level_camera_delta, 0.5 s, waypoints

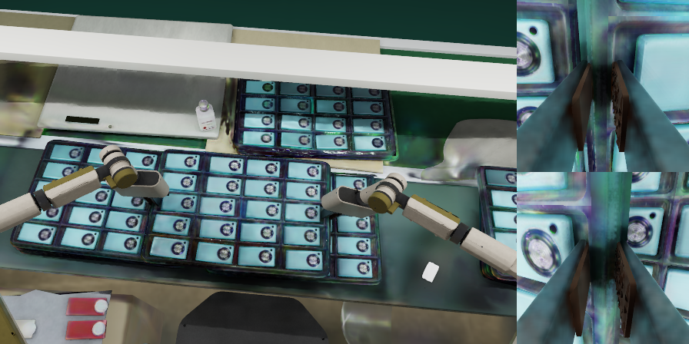R 221 1153 408, -39 92 6, 92 39 -7, 15. L -308 1147 448, 12 99 0, 99 -12 -8, 13. Camera 1261, 1 90 43, 100 -1 0

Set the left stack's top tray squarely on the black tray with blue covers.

R651508492500500500495 L652509488500500500494
